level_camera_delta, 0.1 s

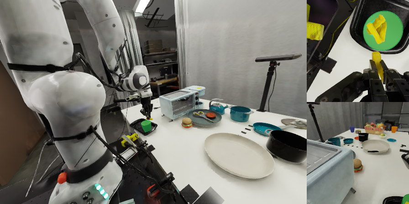R -85 317 615, -2 100 0, 47 1 88, 10. Camera 457, -5 32 95, 99 16 0

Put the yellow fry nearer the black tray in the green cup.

R470506535500503498490
